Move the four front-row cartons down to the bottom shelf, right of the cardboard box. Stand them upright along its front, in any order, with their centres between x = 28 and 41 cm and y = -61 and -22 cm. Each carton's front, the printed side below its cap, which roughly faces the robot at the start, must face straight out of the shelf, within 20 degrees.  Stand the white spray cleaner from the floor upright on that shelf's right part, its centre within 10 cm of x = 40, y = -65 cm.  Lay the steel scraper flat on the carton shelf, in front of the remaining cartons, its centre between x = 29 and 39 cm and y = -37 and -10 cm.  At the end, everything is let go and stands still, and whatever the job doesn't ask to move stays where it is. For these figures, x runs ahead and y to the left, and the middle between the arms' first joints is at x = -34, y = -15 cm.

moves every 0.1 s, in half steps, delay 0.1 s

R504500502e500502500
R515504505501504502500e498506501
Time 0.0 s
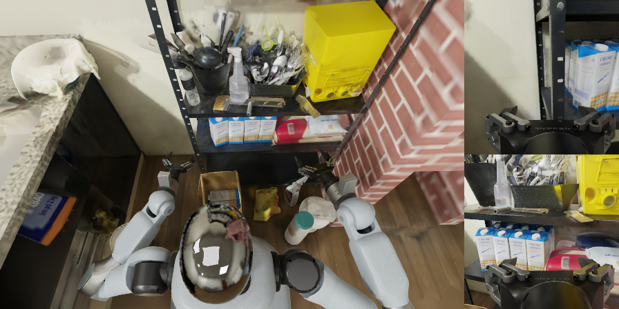C557 R570703382473527593596501528102e614707228 L438741411512526596599503486102e374750272

R532508511502510503500e497512499
R550514517501516506500e496518500
R566520522502520508500e494524501
R579528524502524511500e492530502
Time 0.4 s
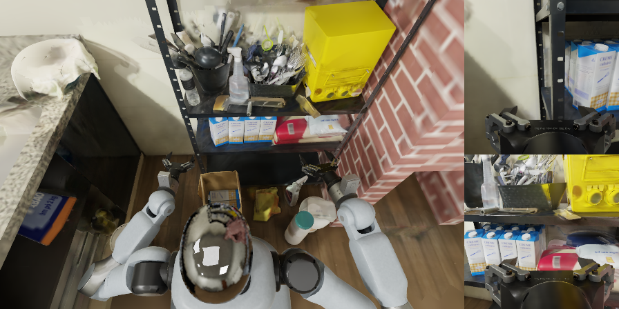C557 R579706385481525595598504518102e613710228 L438741411512526596599503486102e374750272

R589540525500528512500e492534502
R595552524500530512500e491538505
R598566522500532512500e488544507
R597580520499532514500e487550510
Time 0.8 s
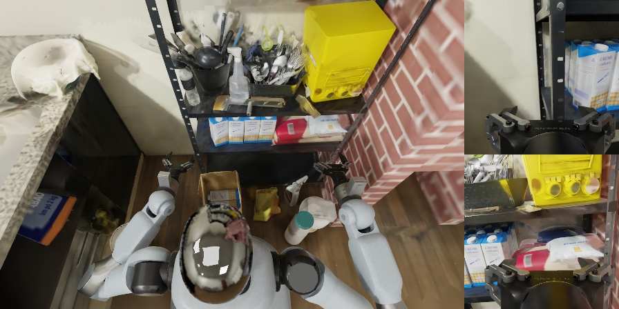C557 R598716389501524597599511496102e611717229 L438741411512526596599503486102e374750272

R591594517496534516500e487552514
R586608512493534516500e486554520
R571618510492532514500e485556522
R559632505490532515500e484558528
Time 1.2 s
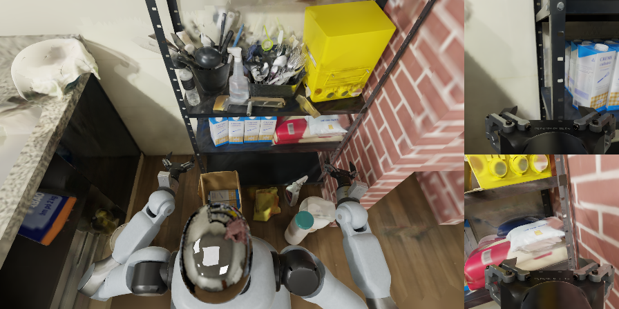C557 R615734391520527594595519474102e609726232 L438741411512526596599503486102e374750272

R538640506487530514500e484558532
R521644504486528513500e484558540
R500644504487526510500e483558542
R483644503484524509500e482556548
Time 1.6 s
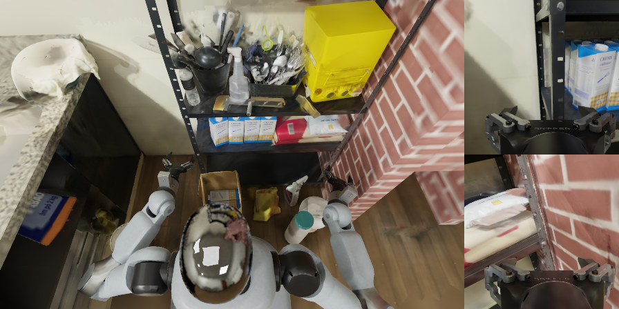C557 R623762390538537585585523452102e605737238 L438741411512526596599503486102e374750272

R463638503484518509500e482552552
R449626504485516506500e483548554
R439618503483514503500e483546558
R430606506486510499500e482542561
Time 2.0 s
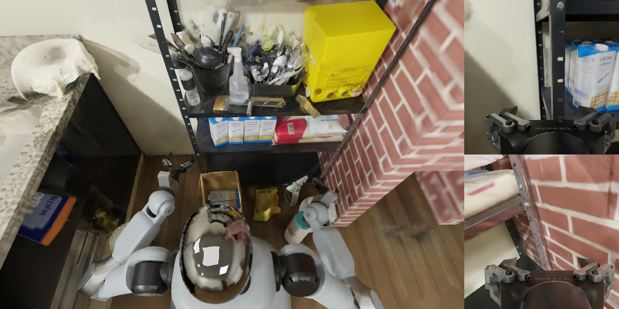C557 R615792389550549571574519436102e601748249 L438741411512526596599503486102e374750272

R425592507487508498500e482538561
R421580504486504496500e482532561
R422564506490502494500e484528560
R426552504492502493500e486524559
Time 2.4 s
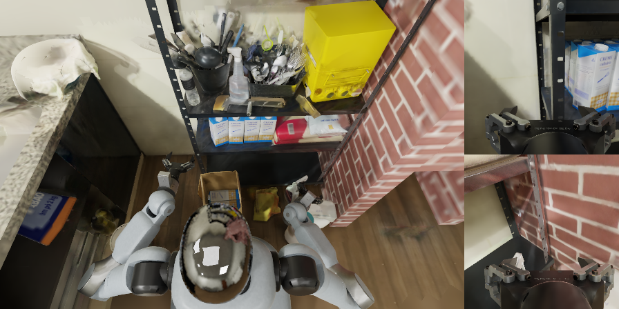C557 R603806389555553565571511431102e598754260 L438741411512526596599503486102e374750272

R430544504493502492500e485520557
R438532504495500491500e487516554
R445526504495498491500e489512548
R454518504498498492500e490510543
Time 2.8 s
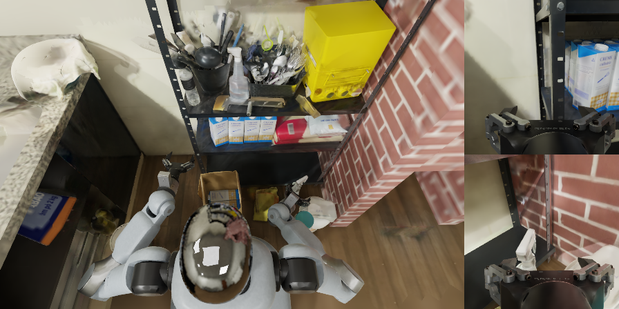C557 R589815389559553561571503429102e595758271 L438741411512526596599503486102e374750272

R463512503499498491500e492506537
R470510504499500494500e493506532
R479506503500500496500e494504525
R488500503e496502514
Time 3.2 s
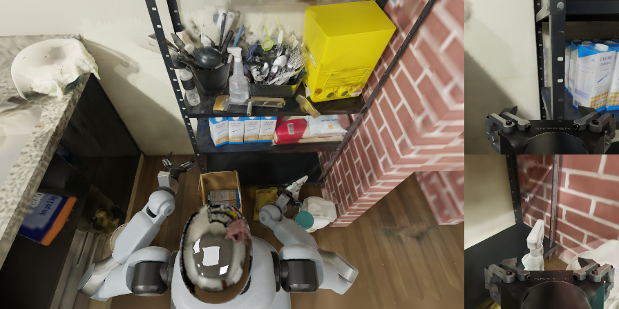C557 R583817389561551561571499429102e594759277 L438741411512526596599503486102e374750272

R496502500e499500505
hold
hold
hold
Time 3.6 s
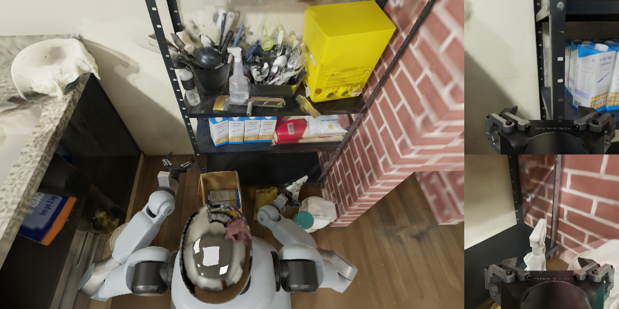C557 R582817389561550561571499429102e594760278 L438741411512526596599503486102e374750272

hold
R503504510502500496473
R506510515504500495473
R515528530510500489480
R524540546518500483494e449534504
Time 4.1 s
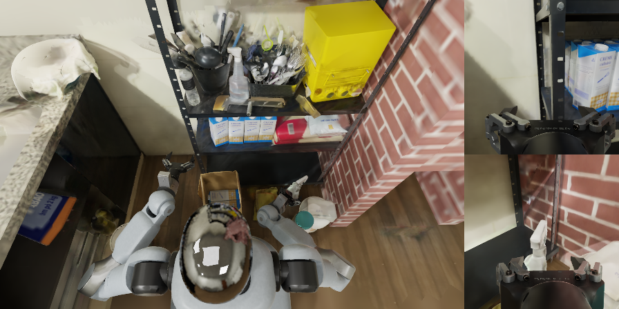C557 R584818391563546563571499429078e592761279 L438741411512526596599503486102e374750272

R531548545515500482500e441536506
R538552538510502485500
R544540539506502490500
R540530541
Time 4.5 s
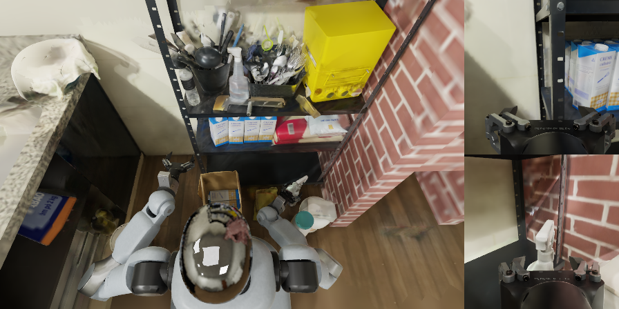C557 R589827401567532567571499430075e583766282 L438741411512526596599503486102e374750272

R531520533
R526514522
R513506511500502500460
R505502504501502502460
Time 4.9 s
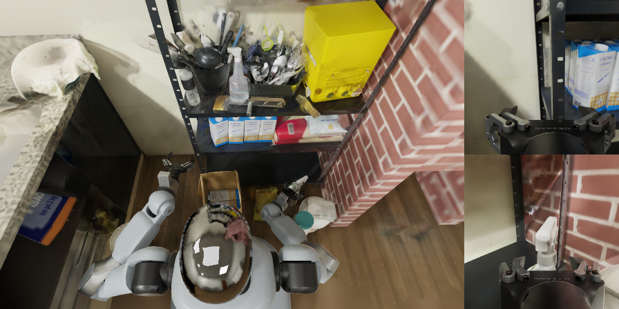C557 R594831407567530567571498430070e581766286 L438741411512526596599503486102e374750272

R501500502501500502460
R503500501500500500460
R503500501500500500466
R503500501498500501467
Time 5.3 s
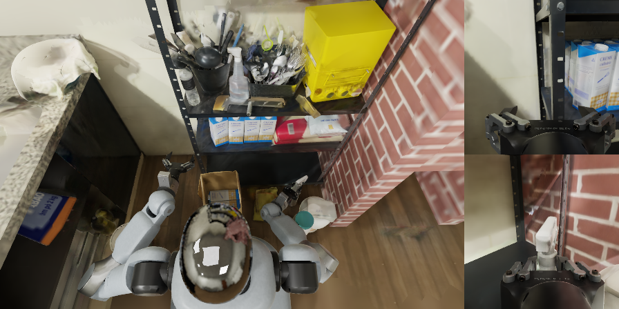C557 R594831407567531567571499429034e581767287 L438741411512526596599503486102e374750272

R502500499498500501467
R502500499500500500467
R502488499
R500474500
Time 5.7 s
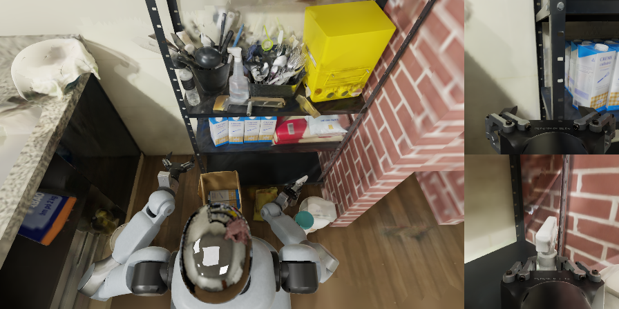C557 R594830407567531567571499429033e582766286 L438741411512526596599503486102e374750272

R501438502
R500406504
R497386511e525488479
R496388509e518492480
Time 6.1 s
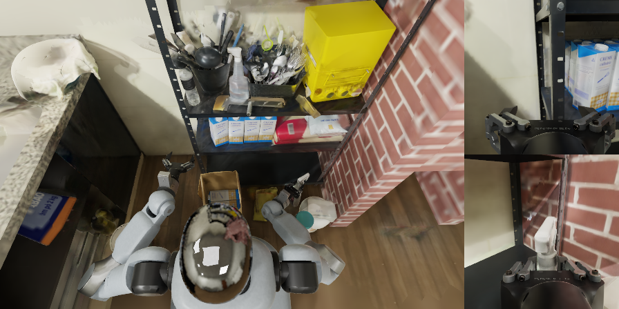C557 R595817406568532566571497429033e586764284 L438741411512526596599503486102e374750272

R498416504
R499440505
R499470505
R500484504e494504494
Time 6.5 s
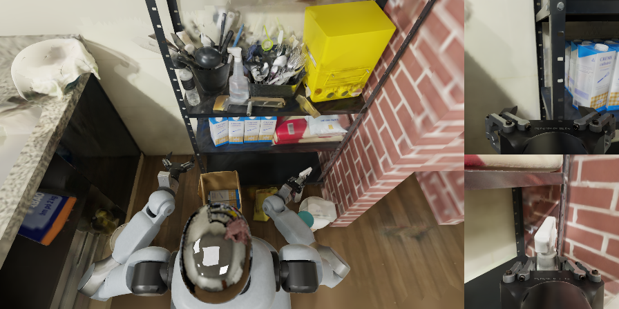C557 R595807406567532567571498429033e589763282 L438741411512526596599503486102e374750272

R502488503e493506495
R499488503
R496488505
R497486506
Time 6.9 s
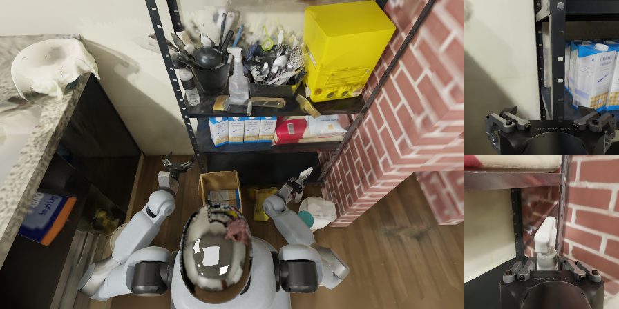C557 R595806406568532566570498429033e588763281 L438741411512526596599503486102e374750272

R499490505
R500494504
R499496503
hold
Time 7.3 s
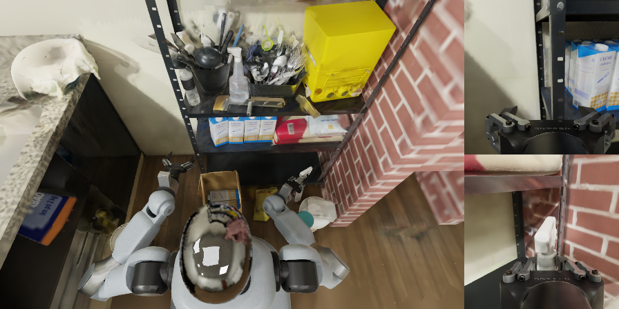C557 R595805407568531567571499429033e588763281 L438741411512526596599503486102e374750272

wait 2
R509500511
R515500521
R532500539500498500490
R544502551
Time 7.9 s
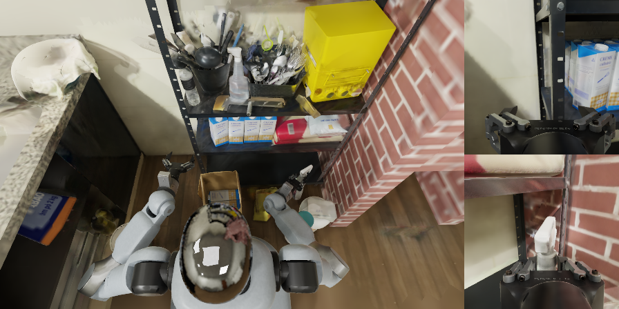C557 R596805410567531568571499430033e588763283 L438741411512526596599503486102e374750272

R547500545e499498519
R547500545500500500490e499496522
R545504550500498500490
R547502553500498500490
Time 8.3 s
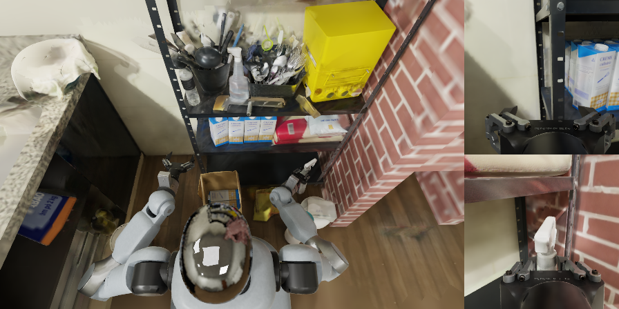C557 R604805422565531570573500432033e588762289 L438741411512526596599503486102e374750272

R555500554500498500490
R553500555
R553500550499500498490
R550500554500498500490
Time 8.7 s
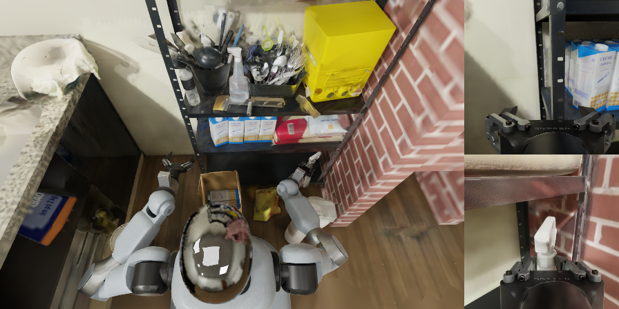C557 R613805432563531571575500434033e588760295 L438741411512526596599503486102e374750272

R549502557
R551502551500500500490
R549502552500500500490
R550502554498498501490
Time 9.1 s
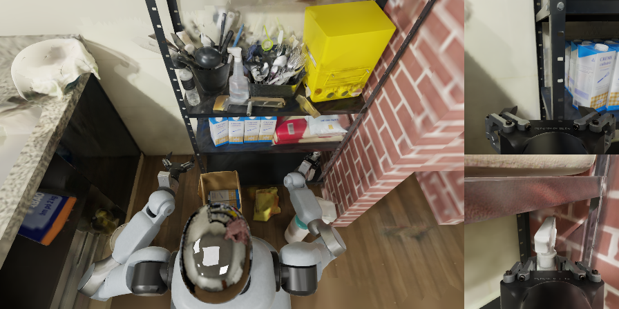C557 R621805443561531573576500435033e588758304 L438741411512526596599503486102e374750272

R549500552
R547508549501500502490
R542518548
R527526526
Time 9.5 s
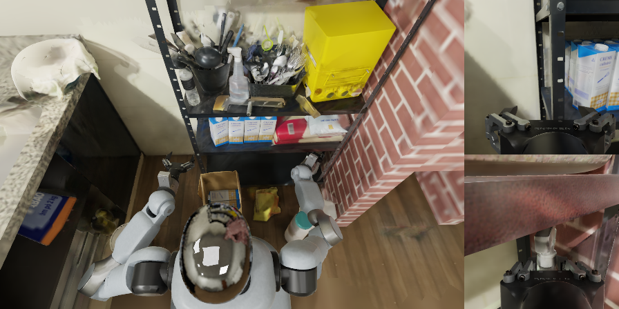C557 R630806454560532574578501437033e585754313 L438741411512526596599503486102e374750272

R517528509
R507520500499500498528
R503508498499500498528
R502504499500500500524
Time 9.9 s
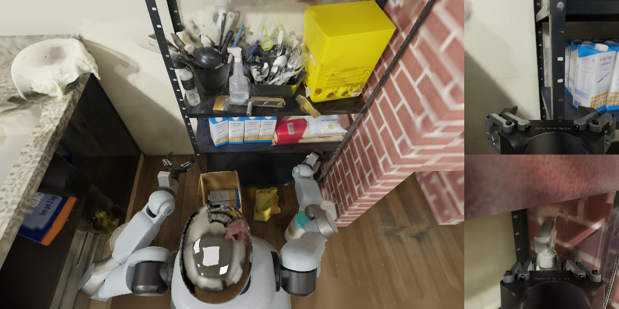C557 R632810457560531574577501437043e582753318 L438741411512526596599503486102e374750272

R501512495498500501508
R502514492
R502514492
R500512493
R501510495
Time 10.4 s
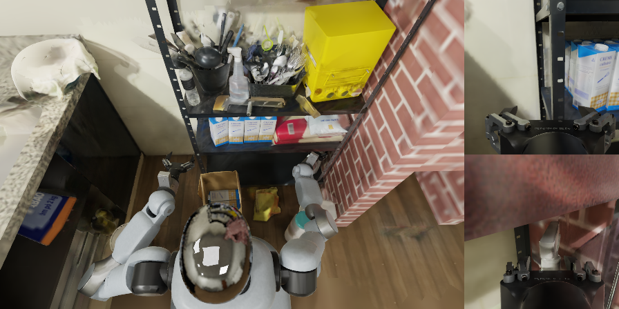C557 R632809458560530574578501437059e582753318 L438741411512526596599503486102e374750272

R496504489
R491496484
R476488470
R467482464
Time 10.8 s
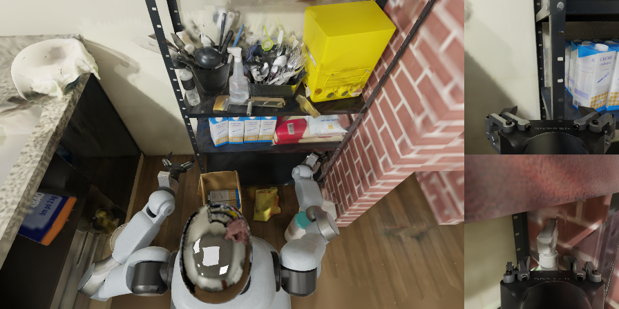C557 R631809455560531574577500437059e583754316 L438741411512526596599503486102e374750272

R471486470
R474488476
R480488477
R482490481
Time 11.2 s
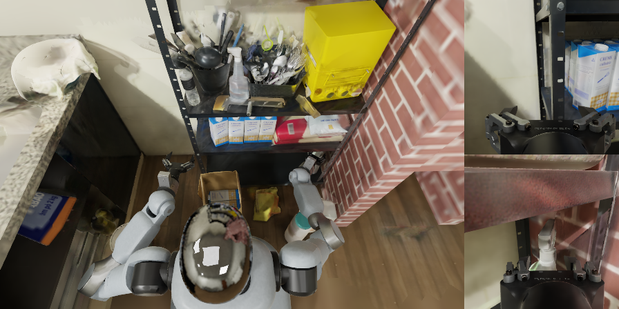C557 R626806449560531574578501437059e587756308 L438741411512526596599503486102e374750272

R485492483
R489494485
R490494487
R493494488
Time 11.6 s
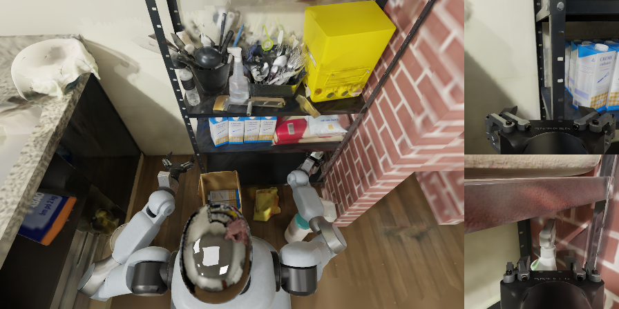C557 R623805446560531574578501437059e588757305 L438741411512526596599503486102e374750272

R493494488
R493494488
R493496492
R498498497
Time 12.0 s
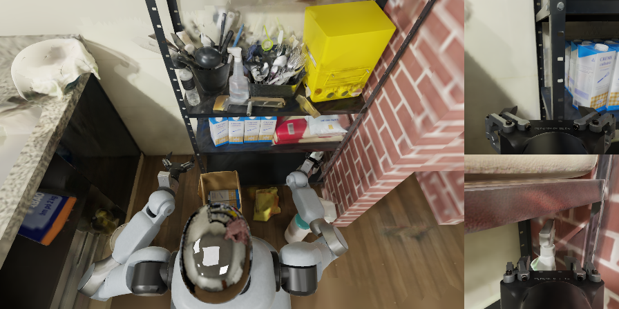C557 R621804443560531574578501437059e589757302 L438741411512526596599503486102e374750272

hold
hold
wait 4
R493494492500498500519
R484490484500494500519
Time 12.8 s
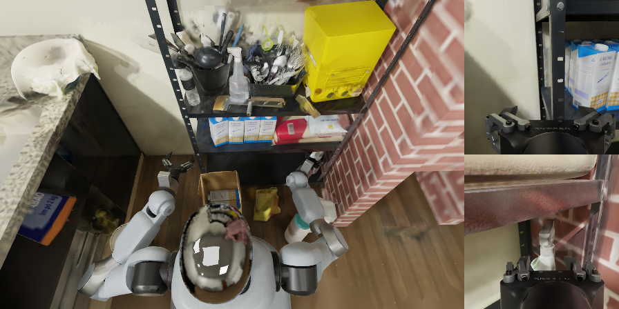C557 R621804443560531574578501437061e590757301 L438741411512526596599503486102e374750272

R469484467498488501513
R457480453496486500500
R461480458497488499500
R456480461498486501500
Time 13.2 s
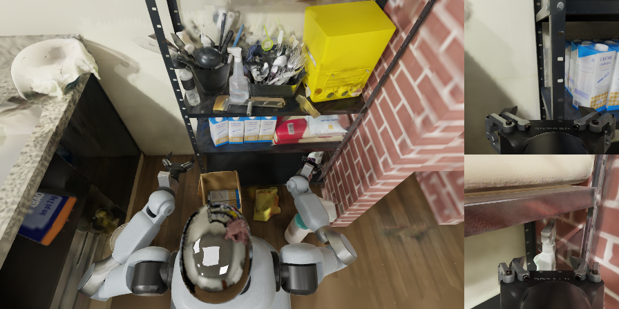C557 R615800435553532578583500444077e597755292 L438741411512526596599503486102e374750272

R454478453497486502500
R451474448497484502500
R467484468498490501500
R468486470500490500500
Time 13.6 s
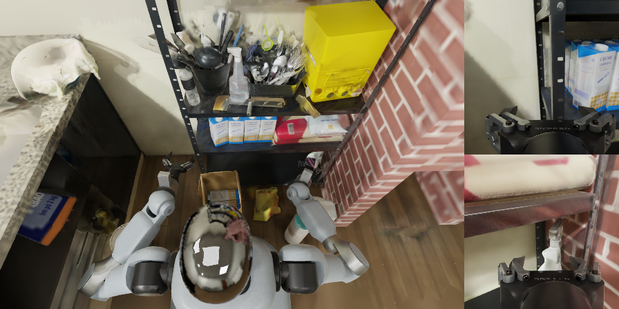C557 R608796427546535582587500451077e602751284 L438741411512526596599503486102e374750272

R456480461498486501500
R449474451496484500500
R467482471497490499500
R462480478498488501500
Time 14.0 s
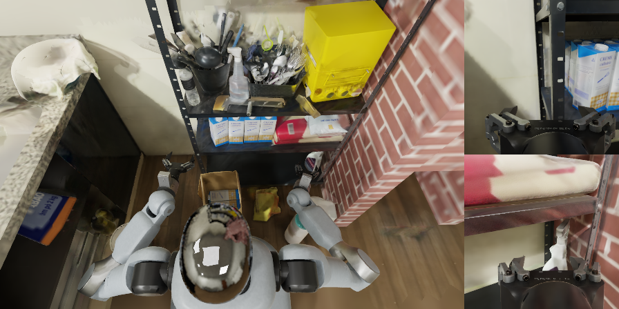C557 R600792420539536585591499458077e608747277 L438741411512526596599503486102e374750272

R449474476497482502500
R437464474496478500500
R421456484494474501500
R405446493492468502500
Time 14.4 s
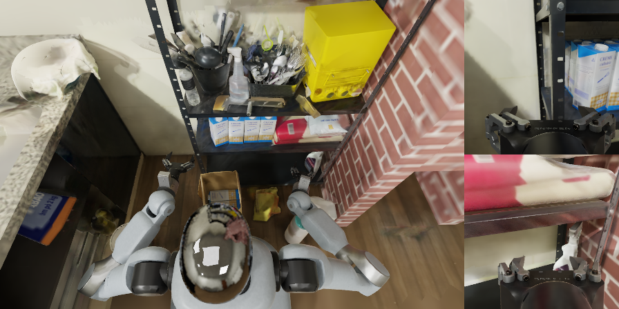C557 R590787416528540587595498470077e612741274 L438741411512526596599503486102e374750272

R400436503492466502500
R402434511494466501500
R403432517494466501500
R403434517494468501500
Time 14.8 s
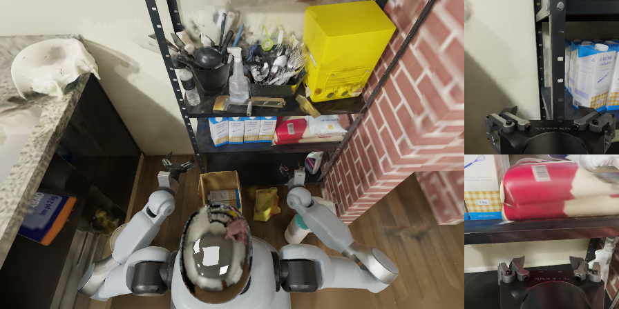C557 R570777416506547588600498494077e616735277 L438741411512526596599503486102e374750272

R404430521498482501500
R403432524501498502500e467536575
R406442522e466530580
R418448522
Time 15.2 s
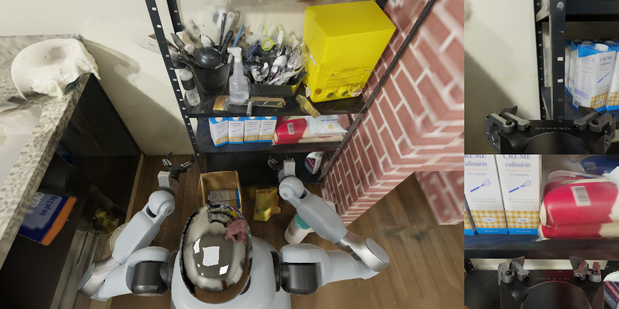C557 R553765419499550587600499502077e613738287 L438741411512526596599503486102e374750272

R430456520502500499500
R453472511e486494552
R451472512e493482555
R450464518499502498500
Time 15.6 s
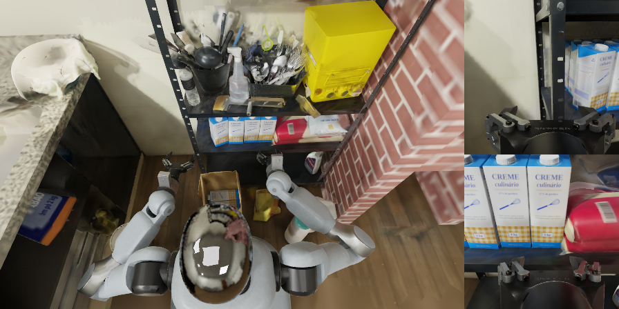C557 R541758422500550587600498502077e606742301 L438741411512526596599503486102e374750272

R430458520
R453472516e486482552
R458476515e493468555
R455468519501502497500
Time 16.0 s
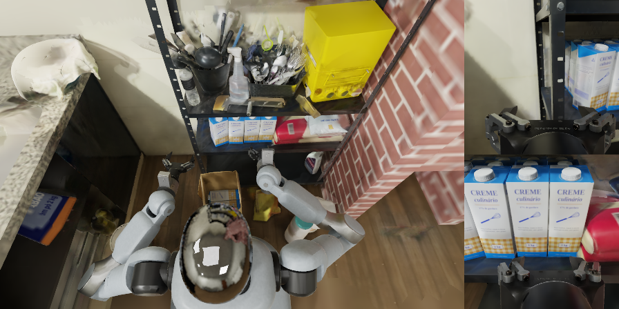C557 R531752425500551586600498501077e600741313 L438741411512526596599503486102e374750272

R433458520
R456474512e480474553
R459474512500502500500e484462556
R453466518
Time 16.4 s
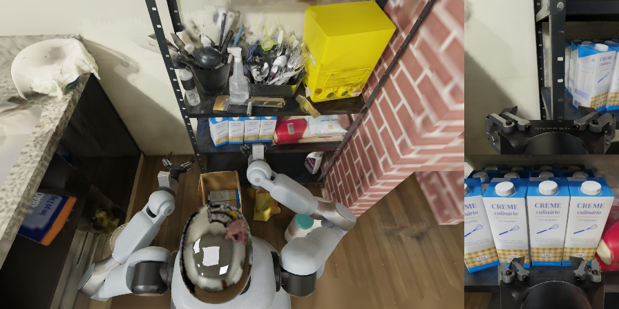C557 R522747427500551586600499500077e595738323 L438741411512526596599503486102e374750272

R433458520
R459474512501500502500e479464547
R468480512e489452545
R471476514502502496500
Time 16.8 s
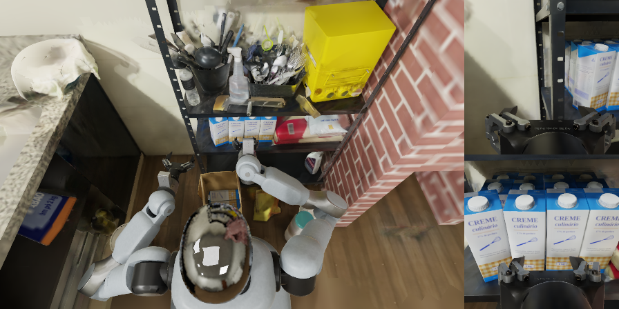C557 R512742429501551586600500499077e589734333 L438741411512526596599503486102e374750272

R468478512
R470484508e483462535
R479488508500502500500e493452532
R485484511
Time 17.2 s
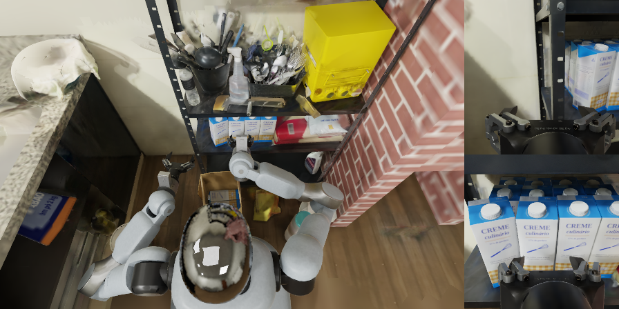C557 R507738431502551586600499498077e586728339 L438741411512526596599503486102e374750272

R490492506
R490494503e499470514
R489494504e499462519
R489488509
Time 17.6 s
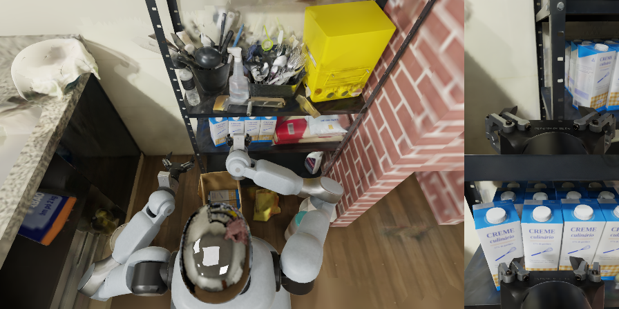C557 R504736432502551586600499498077e584722343 L438741411512526596599503486102e374750272

R488490507
R489494502
R494498501e499476510
Re502478508
